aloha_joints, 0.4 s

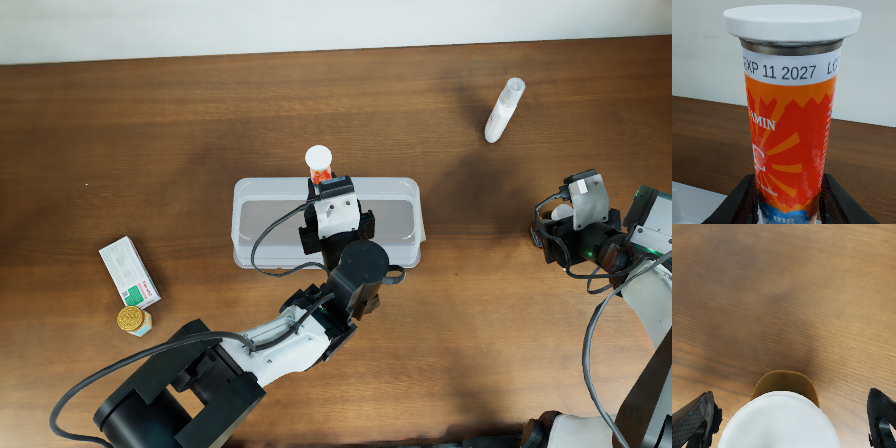R joints -27 90 43 -11 -26 -34, 355 -340 66, 62 17 -76, 27 -96 1, 71. L joints -49 103 45 49 -59 -9, 383 34 191, 98 19 -9, 20 -98 5, 27. Camera 42 34 909, 36 -2 -93, -5 -100 0
[-0.864, 1.794, 0.779, 0.863, -1.035, -0.150, 0.26, -0.463, 1.573, 0.744, -0.185, -0.446, -0.588, 0.68]

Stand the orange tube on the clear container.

[-0.864, 1.840, 0.750, 0.868, -1.036, -0.151, 0.61, -0.450, 1.597, 0.727, -0.160, -0.427, -0.558, 0.63]
